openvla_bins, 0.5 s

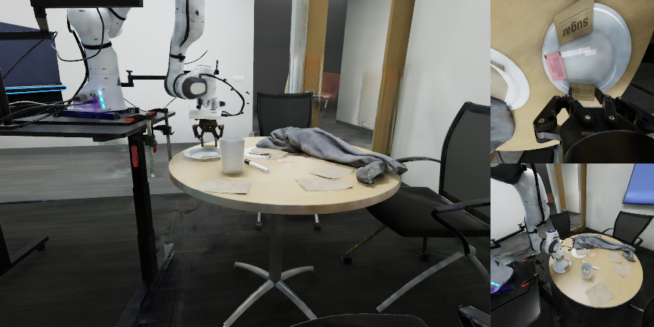R -164 -84 1299, 1 92 39, -100 -2 7, 60. Camera 332, 0 -96 -29

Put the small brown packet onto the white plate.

128 128 128 128 127 128 216
